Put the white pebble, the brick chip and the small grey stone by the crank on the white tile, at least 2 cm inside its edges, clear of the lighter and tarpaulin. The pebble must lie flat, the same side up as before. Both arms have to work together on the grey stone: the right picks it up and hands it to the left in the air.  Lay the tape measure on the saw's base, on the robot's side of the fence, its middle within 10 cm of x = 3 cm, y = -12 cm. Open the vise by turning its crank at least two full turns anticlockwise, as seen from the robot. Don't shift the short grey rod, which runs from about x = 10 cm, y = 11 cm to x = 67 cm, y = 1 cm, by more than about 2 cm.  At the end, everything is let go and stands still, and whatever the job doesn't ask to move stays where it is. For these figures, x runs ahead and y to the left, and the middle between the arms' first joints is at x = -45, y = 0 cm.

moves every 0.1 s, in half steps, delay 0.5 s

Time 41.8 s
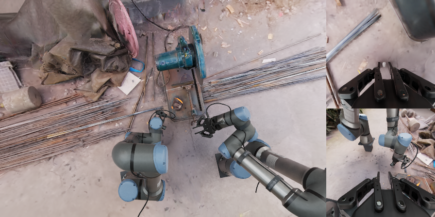C581 R545788262433570475465500594029 L487866275501600503592501461027

hold
L500502500
L500504502
L500504502500498500500
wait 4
L500500500500500500473
L500500500500500500473
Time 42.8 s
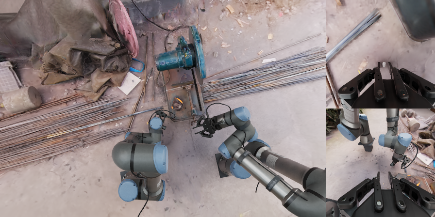C581 R545788262433570475465500594029 L487866276501600503592500461027

L500500500500500500474
L500498498500500500491
L500500498500500500491
L500500500500500500491
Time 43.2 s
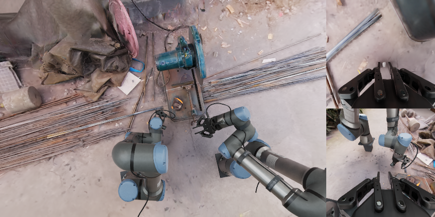C581 R545788262433570475465500594029 L487866276501600503592500461026

L500500500
hold
hold
hold
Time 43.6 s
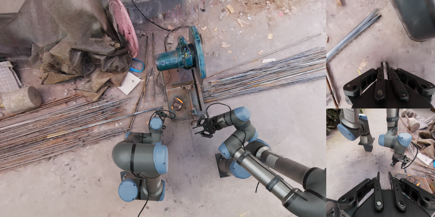C581 R545788262433570475465500594029 L488866276501600503592501461009

hold
hold
hold
hold
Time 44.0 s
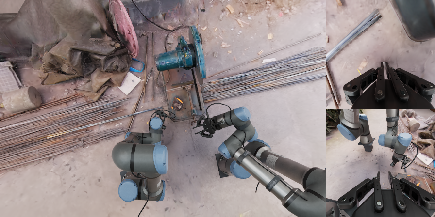C581 R545788262433570475465500594029 L488866276501600503592501461009

hold
L500488500
L500476500
L500466500
L500468500
L498468500
L498468500
L498472500
L500484500
L500494500
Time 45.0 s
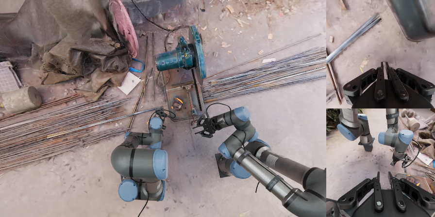C581 R545788262433570475465500594029 L488861275501600503592501461009

hold
hold
hold
hold
